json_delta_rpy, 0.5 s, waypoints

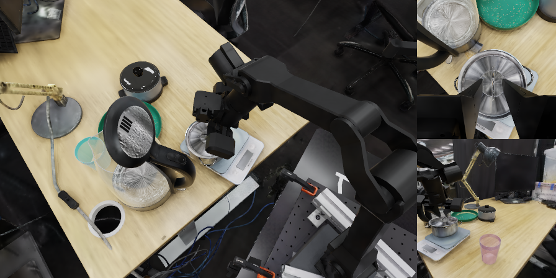R 413 20 114, 28 33 -90, 69 -72 -5, 29. Camera 169 228 698, 35 -29 -89, -64 -77 0

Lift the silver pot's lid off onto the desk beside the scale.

{"arm": {"position": {"x": -0.4, "y": 0.0, "z": -9.2}, "rotation": {"roll": 0.0, "pitch": 0.0, "yaw": 0.3}, "grip": 0.00}}
